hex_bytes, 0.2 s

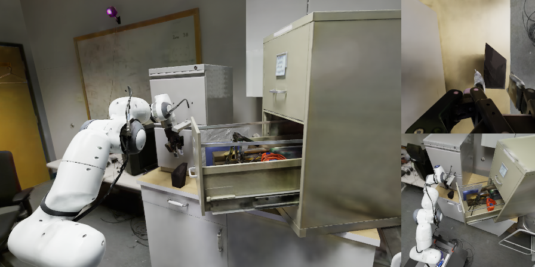R -147 394 1159, 20 98 1, -55 12 -83, 37. Camera 590, -1 23 97, 100 5 0

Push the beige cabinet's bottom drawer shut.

86D9037208FA8598F4FFA
